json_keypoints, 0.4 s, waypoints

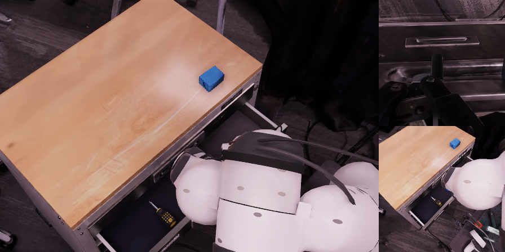R 341 34 -160, 12 3 -99, -3 100 3, 46. Camera 23 464 1088, 38 -36 -85, -68 -73 0
{"arm": {"points": [326.9, 29.6, -41.1, 341.8, 0.5, -161.3, 340.1, 66.9, -159.2]}}

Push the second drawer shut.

{"arm": {"points": [386.3, 25.2, -51.8, 420.2, -7.2, -167.3, 417.6, 59.9, -167.4]}}
